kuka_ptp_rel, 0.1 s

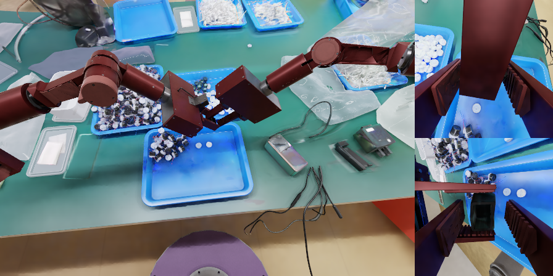R joints 22 64 -17 -89 130 40 39, 515 -20 148, -4 71 -70, 3 -70 -71, 43. L joints 1 68 -16 -102 -83 57 1, 513 -11 144, 5 -70 -71, -97 -19 12, 39. Base. Head 0 60. Camera 185 0 610, 50 0 -87, 0 -100 -1

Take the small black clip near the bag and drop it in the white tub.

R: PTP_REL {A1 0.96, A2 -1.72, A3 0.34, A4 -0.96, A5 0.70, A6 1.43, A7 -0.49}
R: GRIP(43.1)
L: GRIP(16.9)
SET_base({forward 0.0, left 0.0, turn_left 0.11})
